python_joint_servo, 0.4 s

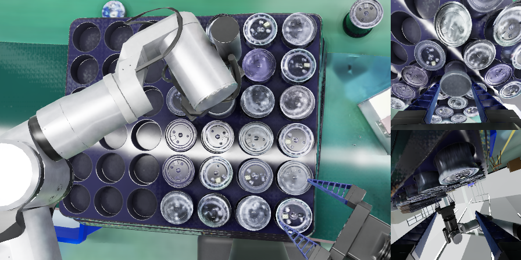R joints 37 -33 0 -135 -104 49 22, 208 -84 212, 46 83 -32, -79 55 29, 96. L joints -90 40 -79 -78 92 79 -11, 417 71 164, 1 1 -100, 66 -75 0, 70. Camera 299 -1 901, 7 16 -98, 0 -99 -16
right.servo_j([0.648, -0.577, 0.009, -2.360, -1.810, 0.859, 0.377])
right.gripper.move(0.096)
left.servo_j([-1.579, 0.706, -1.378, -1.358, 1.607, 1.384, -0.185])
left.gripper.move(0.070)

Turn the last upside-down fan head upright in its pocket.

left.servo_j([-1.667, 0.745, -1.321, -1.379, 1.704, 1.498, -0.208])
left.gripper.move(0.055)
